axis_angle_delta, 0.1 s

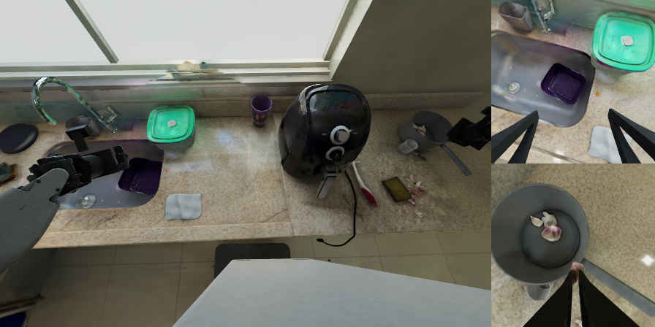R 534 -748 126, 31 -32 -90, -72 -70 0, 8. L 412 466 213, 55 17 -82, 30 -95 0, 89. Base. Head 0 65. Camera 164 61 736, 41 -2 -91, -1 -100 1

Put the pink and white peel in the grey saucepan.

right position: 2.9 -0.1 0.8; rotation: -0.43 -0.60 0.67 2.2; gripper: 0.0
left position: 0.0 0.0 0.0; rotation: 0.37 -0.38 -0.85 0.1
base: 0.0 0.0 0.0
